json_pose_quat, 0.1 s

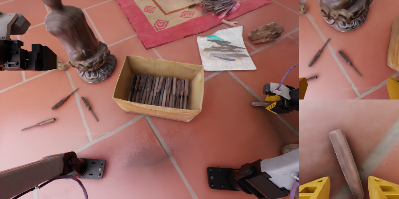R 308 -509 26, 6 28 -96, 95 -31 -3, 39. L 278 346 301, 45 -1 -89, 2 -100 2, 93. Camera 57 1 559, 42 6 -90, 6 -100 -4
{"right": {"position": [0.308, -0.509, 0.026], "rotation": [0.097, -0.803, -0.578, -0.109], "gripper": 0.039}, "left": {"position": [0.278, 0.346, 0.301], "rotation": [0.008, 0.973, 0.010, 0.230], "gripper": 0.093}}

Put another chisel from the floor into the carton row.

{"right": {"position": [0.312, -0.514, 0.017], "rotation": [0.084, -0.803, -0.579, -0.108], "gripper": 0.040}, "left": {"position": [0.278, 0.345, 0.301]}}
